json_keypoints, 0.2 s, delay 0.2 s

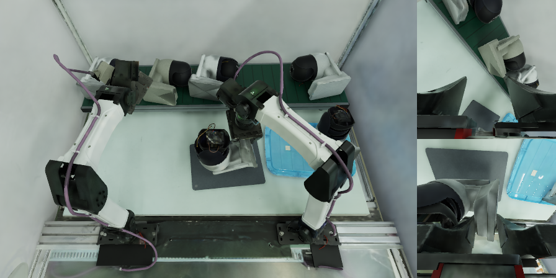R 255 -90 210, 28 -3 -96, 15 -99 8, 41. L 430 274 248, 73 28 -62, 65 -57 50, 86. Camera -175 8 951, 51 2 -86, 1 -100 -2
{"right": {"points": [221.7, -86.4, 325.0, 250.9, -60.0, 207.6, 259.9, -120.3, 212.2]}, "left": {"points": [343.0, 239.9, 323.0, 464.8, 243.8, 274.4, 395.8, 304.4, 221.7]}}

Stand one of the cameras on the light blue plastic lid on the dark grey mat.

{"right": {"points": [211.7, -47.3, 303.4, 251.2, -43.3, 189.7, 249.7, -63.2, 190.3]}, "left": {"points": [344.3, 239.7, 320.8, 466.0, 243.4, 271.7, 396.2, 304.5, 219.1]}}
